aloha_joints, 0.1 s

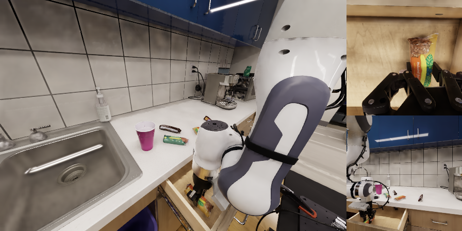R joints 13 33 1 -143 -5 176 17, 423 117 63, 0 1 -100, 2 100 1, 43. Camera 313 381 553, 65 -63 -42, -68 -73 3
[0.226, 0.569, 0.021, -2.496, -0.079, 3.063, 0.301, 0.49]

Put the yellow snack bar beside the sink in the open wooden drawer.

[0.239, 0.601, 0.014, -2.472, -0.068, 3.070, 0.322, 0.03]
